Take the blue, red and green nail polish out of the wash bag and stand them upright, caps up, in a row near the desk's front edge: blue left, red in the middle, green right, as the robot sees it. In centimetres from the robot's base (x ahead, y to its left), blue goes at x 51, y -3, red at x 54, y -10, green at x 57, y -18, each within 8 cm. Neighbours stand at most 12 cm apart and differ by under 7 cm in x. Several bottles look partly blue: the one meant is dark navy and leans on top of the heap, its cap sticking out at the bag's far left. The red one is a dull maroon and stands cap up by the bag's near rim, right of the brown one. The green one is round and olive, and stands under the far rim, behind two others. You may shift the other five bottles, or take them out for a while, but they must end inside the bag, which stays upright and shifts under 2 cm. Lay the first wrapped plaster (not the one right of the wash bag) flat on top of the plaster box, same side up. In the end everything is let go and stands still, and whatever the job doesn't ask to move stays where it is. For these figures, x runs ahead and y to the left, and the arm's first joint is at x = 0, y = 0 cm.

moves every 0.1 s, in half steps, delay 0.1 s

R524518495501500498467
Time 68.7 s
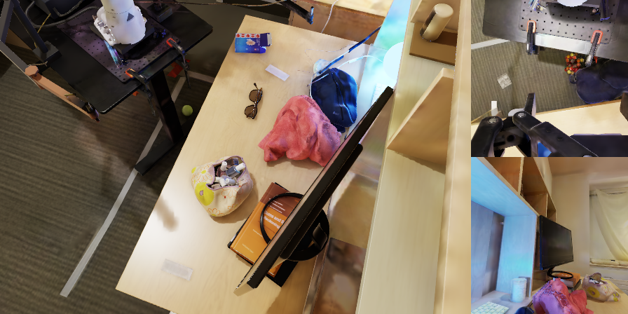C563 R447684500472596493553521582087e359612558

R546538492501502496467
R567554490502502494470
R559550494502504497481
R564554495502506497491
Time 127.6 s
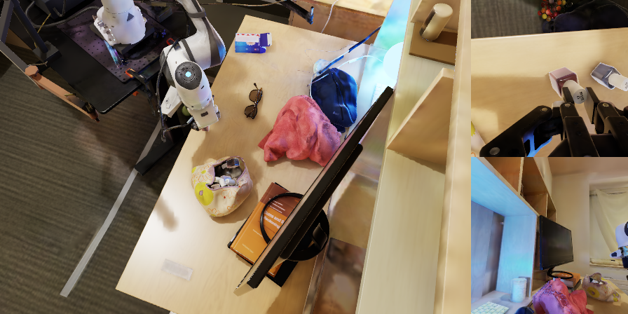C563 R473762420504597524538476589019e421621482

R519516494502498491490
R520512493500498493490
R520508493500498493490
R520508493500498493490
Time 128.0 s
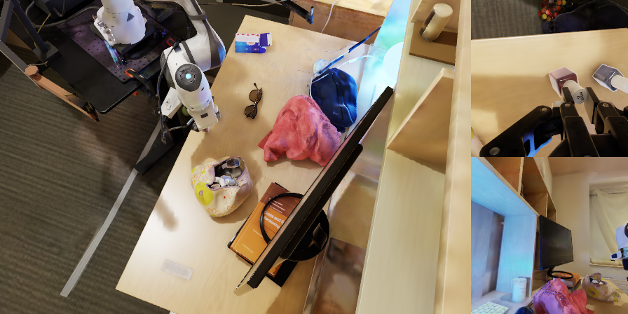C563 R473763421504597524538476589019e422622482

R518508493500498493490
R513506492
R508504493
R505502494
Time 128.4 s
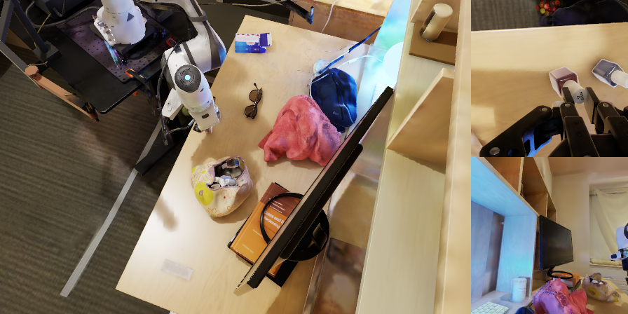C563 R475764420507597524537475589019e422623481

R502500497
hold
hold
hold
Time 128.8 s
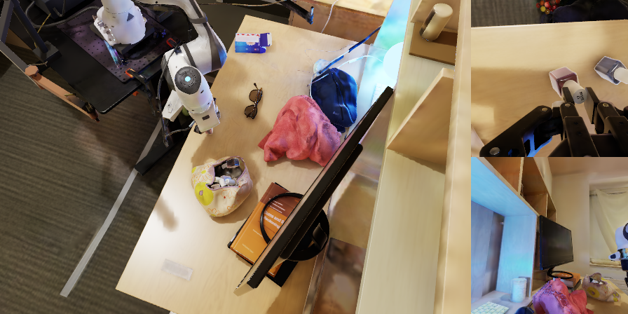C563 R476765420507597524537475590019e422624480

hold
R499504502
R499510502
R499514502
R500516500
R501516498
R502516497
R502514497
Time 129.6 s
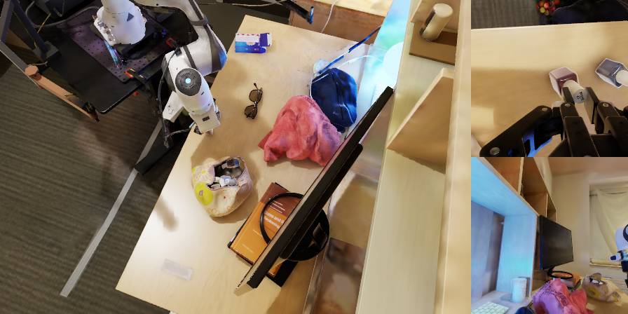C563 R476767420507597525537475589019e423624479

R502514497
R502514497
R501514498
R501516498
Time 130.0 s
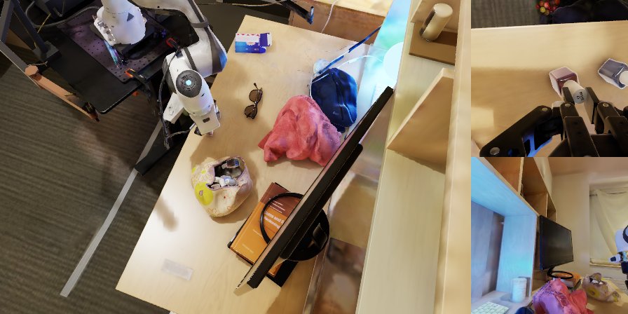C563 R476768420507597524537475589019e423625479

R501520498
R500500500
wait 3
R500500500500500500519
R500500500500500500519
R500500500500500500518
R500500500500500500509
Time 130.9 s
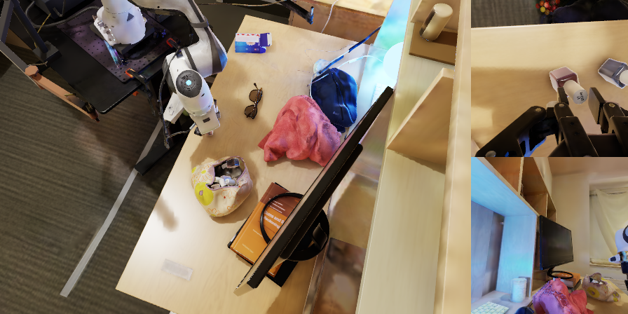C563 R476768420507597524537475589033e423625479

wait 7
R500474497
R499448494
R502436477492490497500
R503428465486482495500
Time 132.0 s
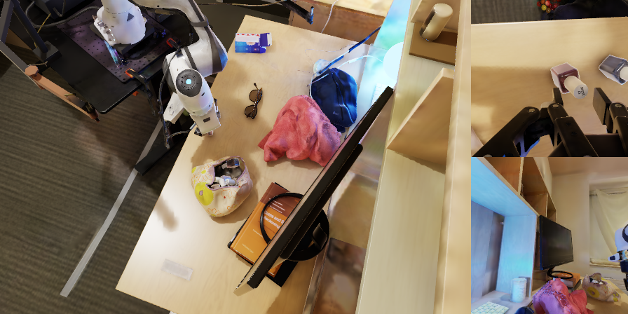C563 R477766418508597523536476590038e423625479

R506434452479472494500
R507444443473466492500
R509456434469462492500
R510464430469462492500
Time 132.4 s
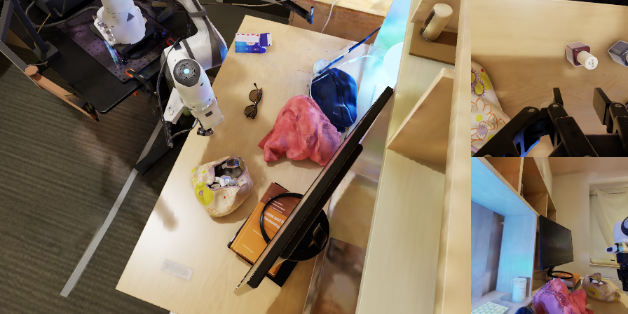C563 R479757410511598514524484596038e421622482

R512470427467462491490
R513474425467460491490
R516480422466460492493
R517486420466460492500
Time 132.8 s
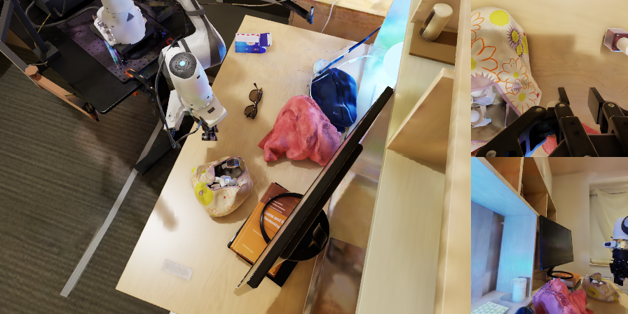C563 R482752399516599499505500600027e419621481

R521496416467460491500
R523502412467460491500
R524508408467460491500
R525510409469462492500
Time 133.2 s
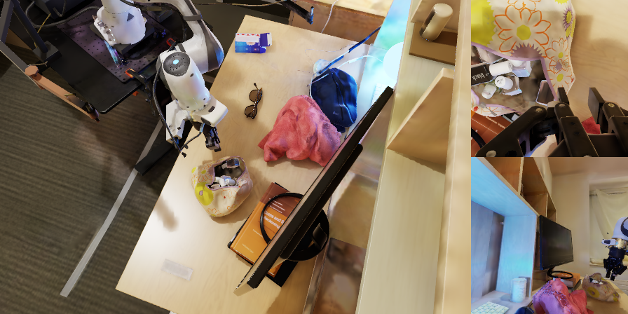C563 R485750387524596486486517598028e418623478

R520510433478472493500
R523508440479474494500
R523506445481476496500
R524504448481476496500
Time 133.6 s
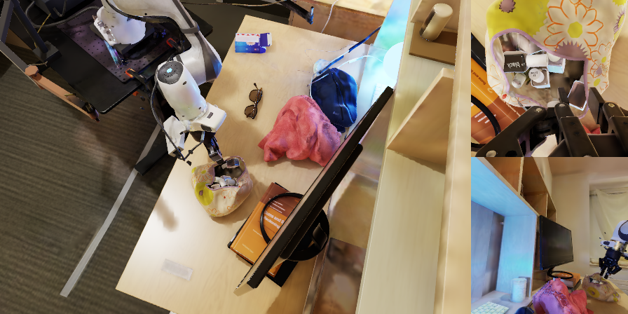C563 R487751377531593478474530592028e416628472

R519504457485480496500
R516512465488484496500
R516516472491488498500
R517518478493490500500
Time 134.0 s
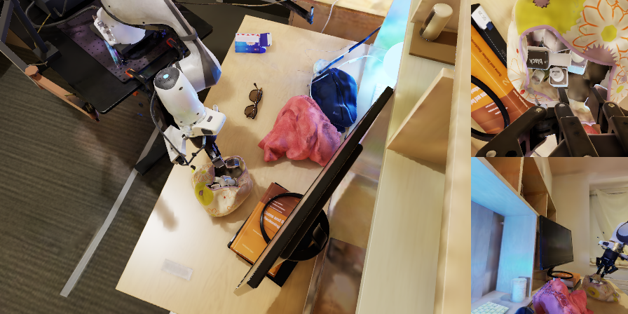C563 R488751371535590475468537587028e414631469

R519520482493490500500
R520518483493490500500
R519518482493492500500
R516516482494492501500
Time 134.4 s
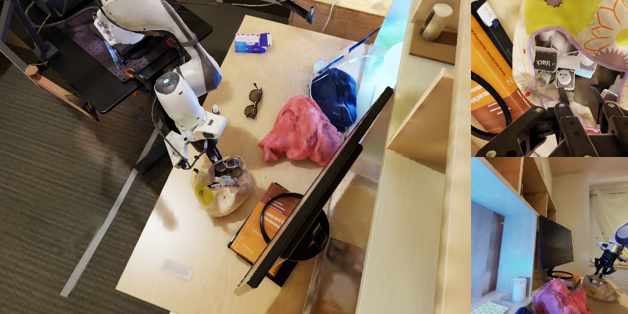C563 R490753368536589473465540585028e414634466

R512514487496494499500
R512510491497494500500
R509506494
R508504496
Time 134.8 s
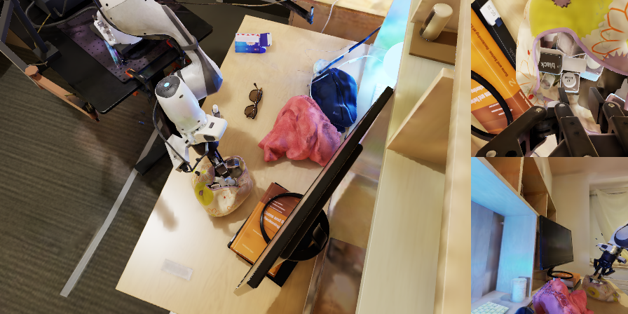C563 R491754367537589473464541584028e414636465

R508504499
R507506500
R506506502
R503506500
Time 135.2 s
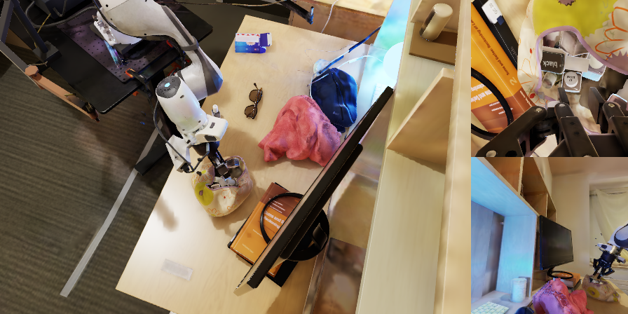C563 R491754366537589472463541583028e414636465

hold
hold
hold
hold
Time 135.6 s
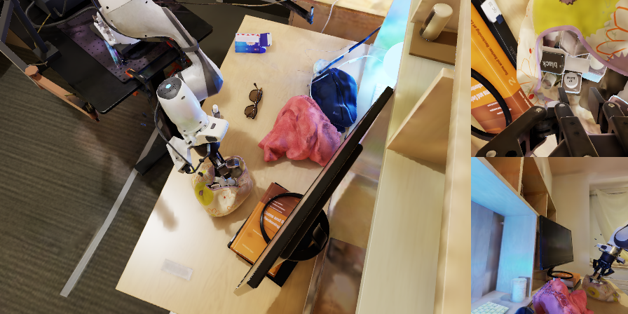C563 R491755366537589473462542583028e414637464

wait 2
R504512498
R508524493
R509526492
R510528490
R511526488
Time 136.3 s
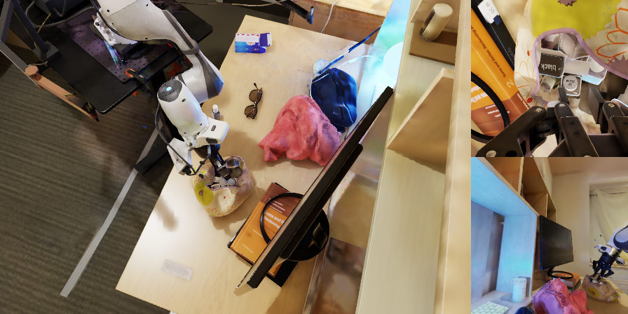C563 R492757366537589473462541583028e414639463

R512518491
R513516492
R514516491
R515514494
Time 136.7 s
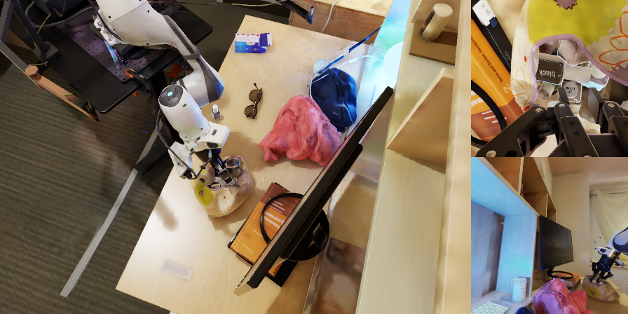C563 R492760365538589474462541583028e415641462

R516516492
R516518492
R513516492
R510512493
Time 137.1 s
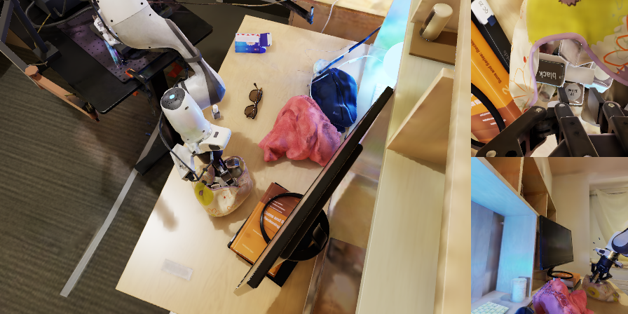C563 R494762364538589474462541583028e416643461

R508508493
R506504495
R505502496
R505502496
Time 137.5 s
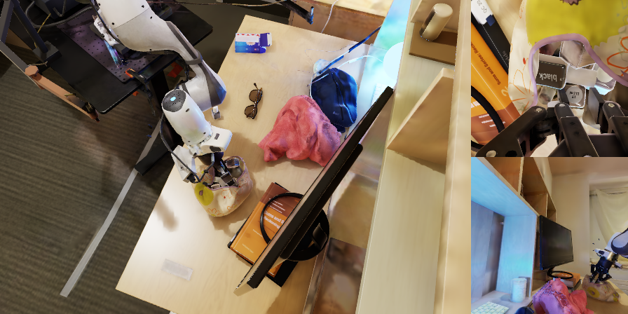C563 R494763364538589474462541583028e416645460

R502502497
hold
hold
hold
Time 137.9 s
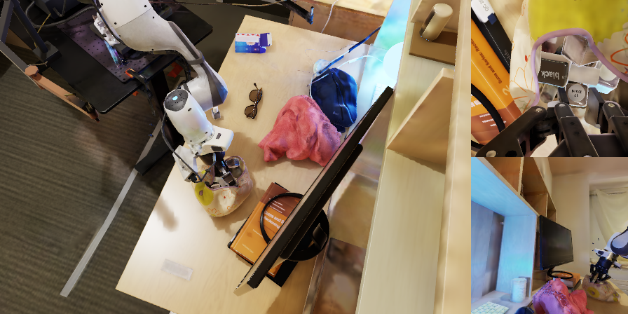C563 R495763364538589473462541583028e417645460

hold
hold
hold
hold
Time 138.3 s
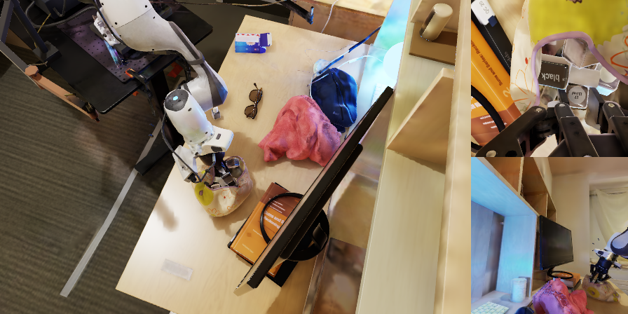C563 R495763363537589473462541583028e417645461

hold
R500500503500498500482
R500500503500498500482
R500500503500498500485
R500500503500498500492
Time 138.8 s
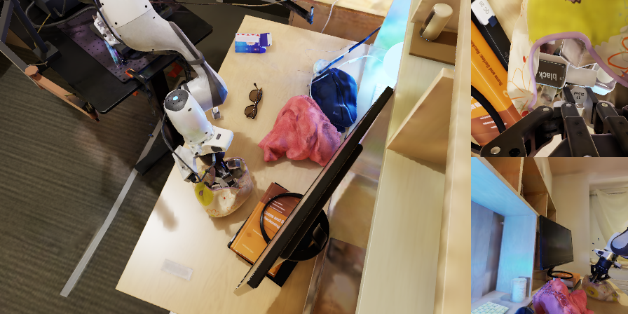C563 R495763363537589472462541583017e417645461

R500500503500498500493
R500500503500498500493
hold
hold
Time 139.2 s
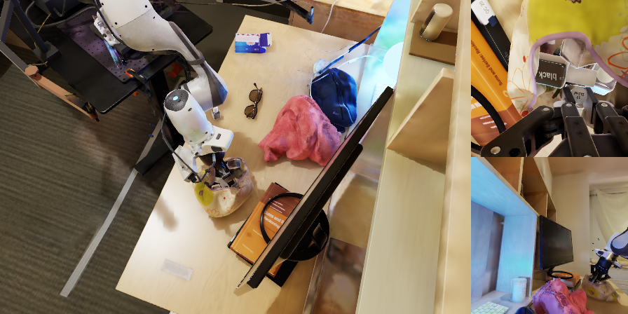C563 R495763363537589472462542583017e417645461

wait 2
R500494503500500497490
R502490504496498495490
R501486506496498492490
R500484507494498491490
R497482508496498492490
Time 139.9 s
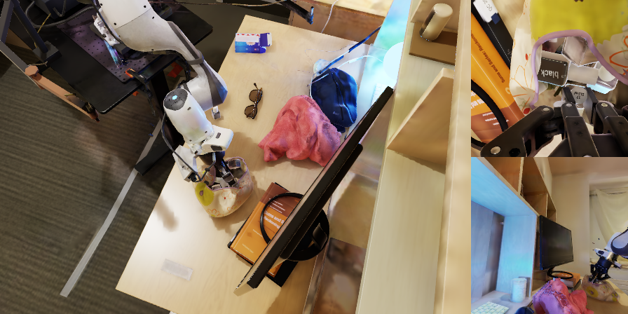C563 R495762363539588471463543582017e416645460

R494480508496498492490
R488478509496500495490
R484478508
R481476508
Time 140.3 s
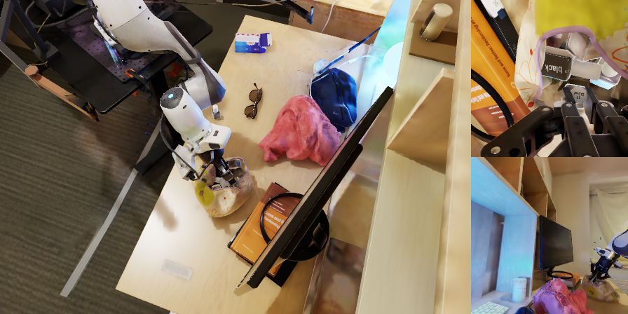C563 R496761363542586470464546581017e414645460

R478472509
R476468509
R472468511
R468466516
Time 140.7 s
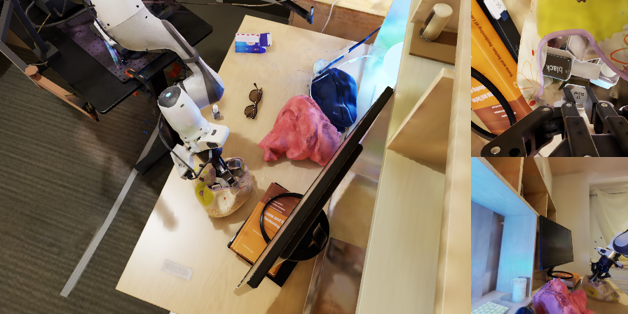C563 R495759363543585469465547581017e413643460

R466466522
R465466527
R466466529
R466464532
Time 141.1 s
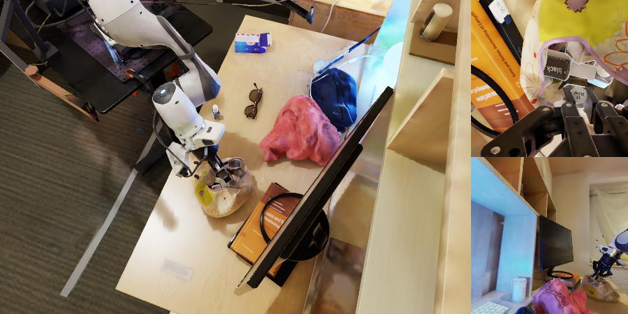C563 R492756363543585469465547581017e410641461

R466462532
R470448537
R472434544
R475432554501502506490
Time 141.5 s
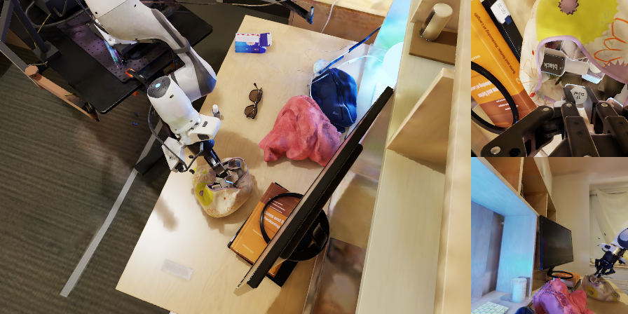C563 R489752366543585469465547581017e408636463

R475434564502504511490
R478450573505512524490
R479466579508520536490
R483478582509526544490
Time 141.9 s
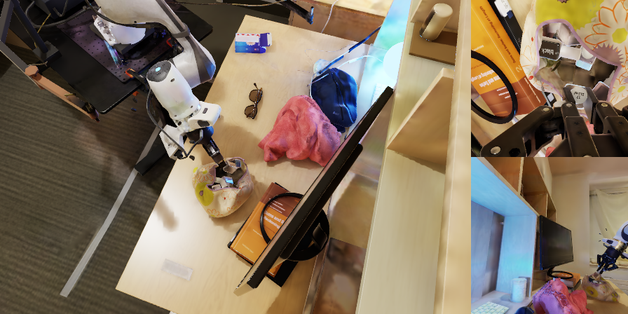C563 R488746372538587469462545581017e410629470

R487480580510528547490
R485486576508530546490
R479494569508532546490
R475506561507532548490
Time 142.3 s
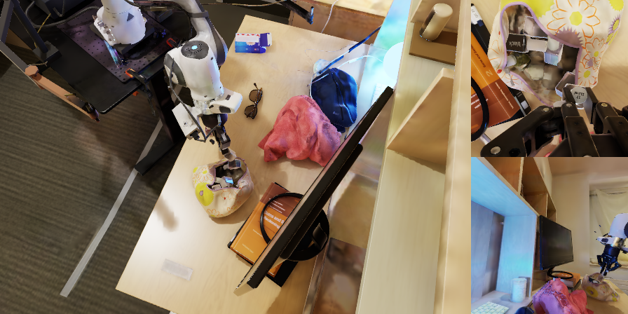C563 R490746384513595471461532586017e424623482

R476514552507532548490
R483522547505530546490
R489532539503530547490
R493542532503530547490
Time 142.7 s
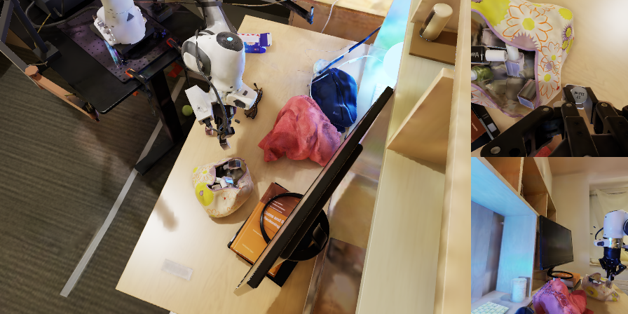C563 R487749395487596475465519592017e433624489

R497548528501530548490
R499534512499522534490
R500532503499518529490
R497528498498516523490
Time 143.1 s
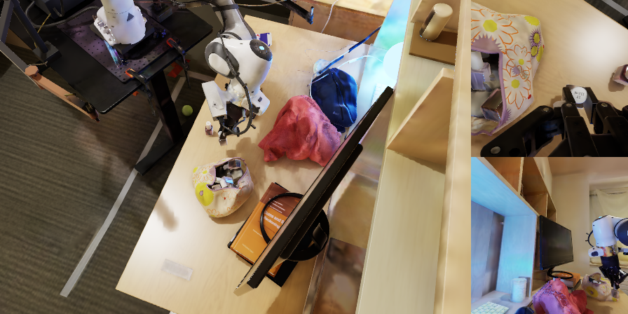C563 R487757402465592481472509595017e442631489

R494522498497516520490
R496520495496512515490
R498516493496510512490
R499512492494508508490
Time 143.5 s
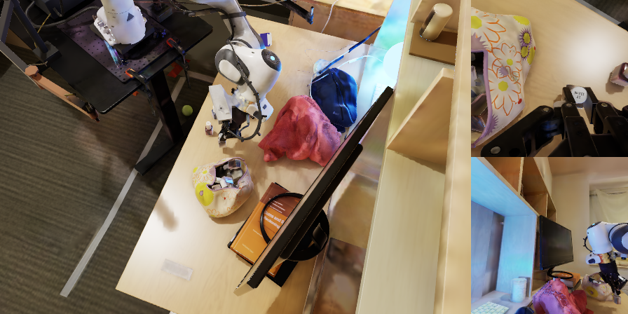C563 R487762403458589483475506597017e446637488

R497508490495506506490
R496506492496506505490
R498506493495506504490
R498506493495506504490
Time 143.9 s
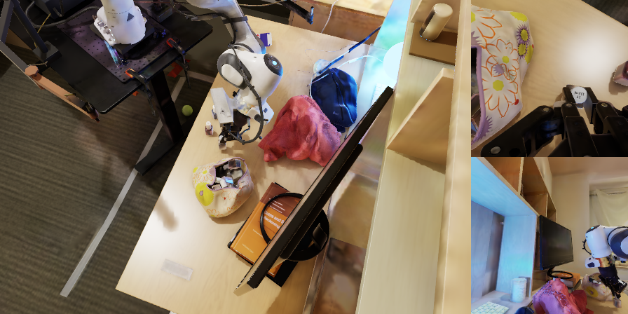C563 R487766403456588484475506597017e448640487

R499502492495506504490
R502496491496506502490
R502492491494506501490
R502490491494506501490
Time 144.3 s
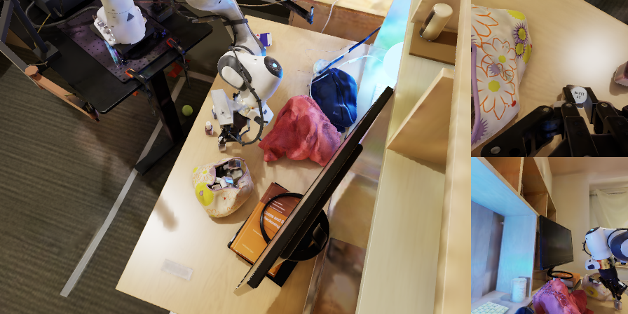C563 R486768403455588484475505597017e448641487

R500490493494506501490
R500490493496506502490
R500490493496504502490
R500494497
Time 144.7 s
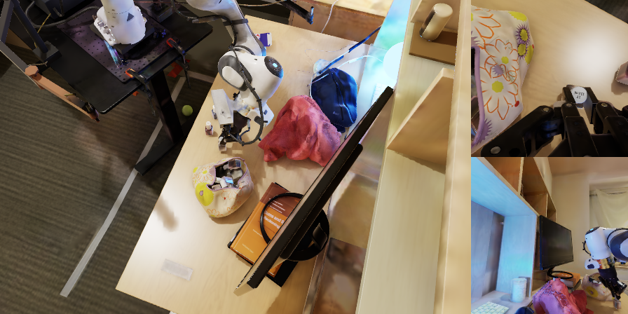C563 R487767403456588483477507597017e448641487

R497496500
hold
hold
hold
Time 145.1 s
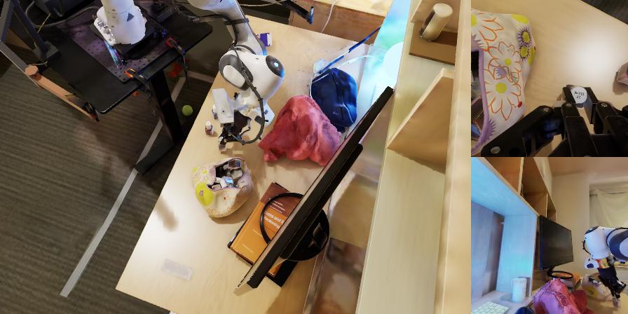C563 R487766402455587483478508597017e449641487

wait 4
R500506500
R500512500
R500514500
R502516501
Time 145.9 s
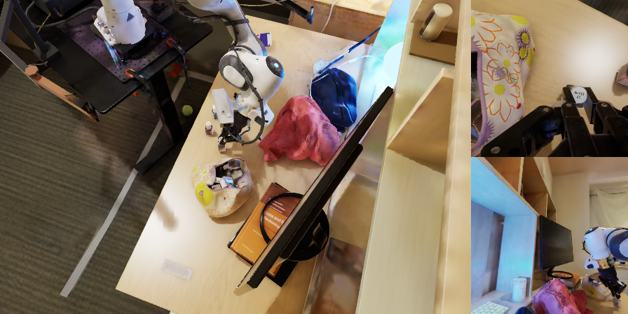C563 R486767402454587483478507597017e449642487

R503516500
R504516498
R504516498
R507516498
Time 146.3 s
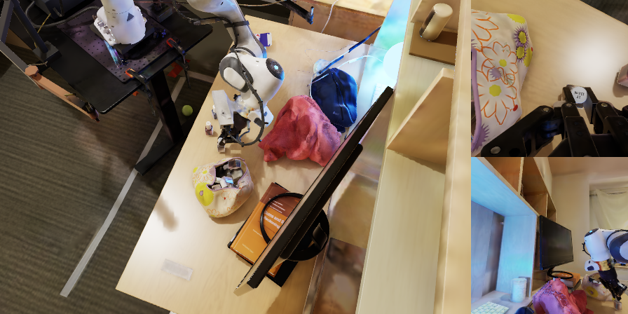C563 R486769403453587483478507597017e450643487

R507518498
R507520498
R506522499
R500500500500500500490
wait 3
R500500500500500500521
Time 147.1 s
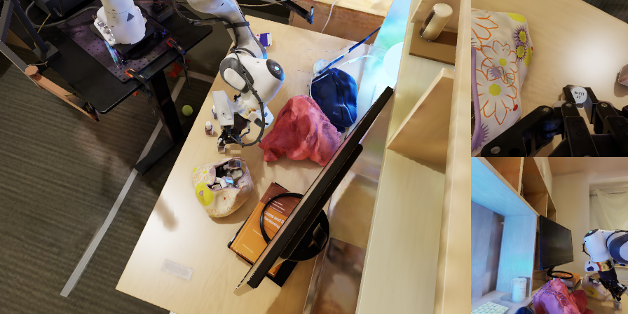C563 R486769403453587483477507597017e450643487

R500500500500500500521
R500500500500500500520
R500500500500500500511
hold
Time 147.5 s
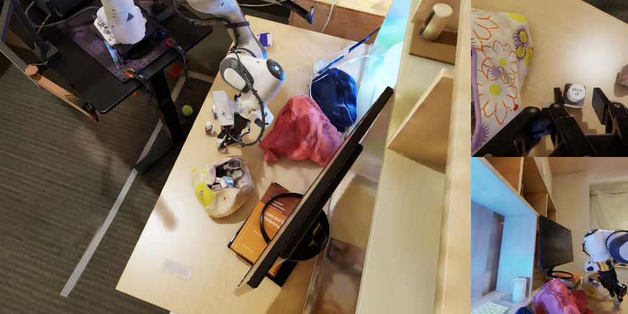C563 R486769402453587483477507597037e450643487

hold
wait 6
R504474501
R509448502
R512438494493510492500
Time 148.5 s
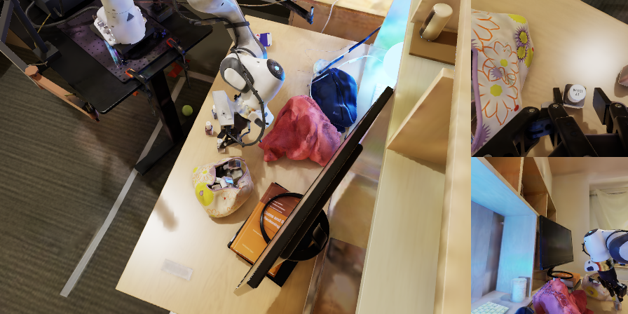C563 R486768402453586483478507597038e450643487

R511434488485518486500
R506442482477528480500
R498450479474534478500
R496460475471536476500
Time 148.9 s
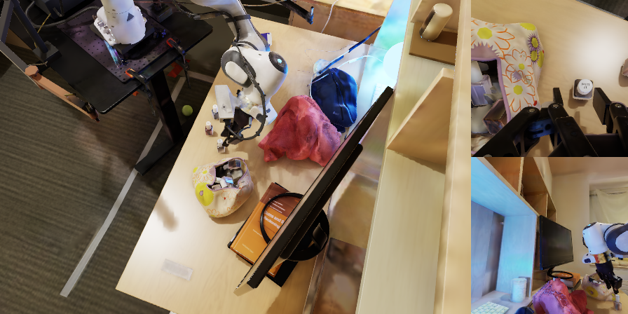C563 R489760399456588480488516598038e448640488

R495466476470536473500
R496470475469536472500
R498472476469536472500
R498474476469536472486
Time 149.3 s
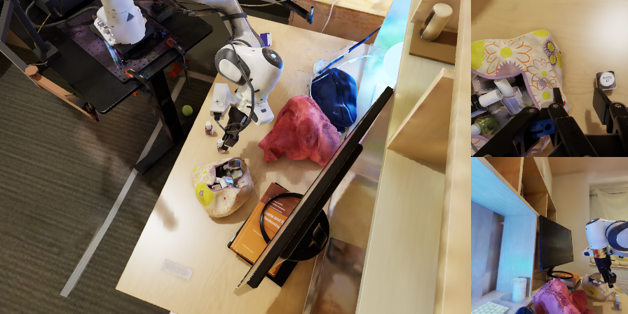C563 R489756393462589474509531595038e447637488

R500476477470536473486
R498480479470536473489
R498482479470536473500
R498486479468536473500
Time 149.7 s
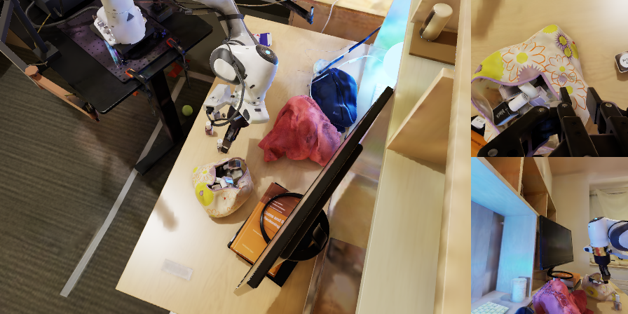C563 R490753387467588467531543585024e447636490

R498488479468536473500
R499490474468536473500
R500494470468534473500
R501498466466534475500
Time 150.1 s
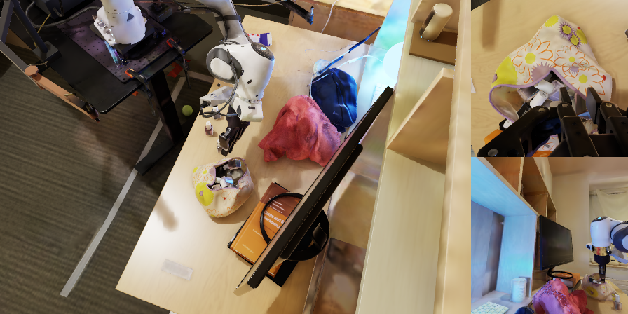C563 R491752383471587460552550569024e448636492

R500500463466534475500
R501502461466536475500
R501500461466536475500
R503498460466536475500
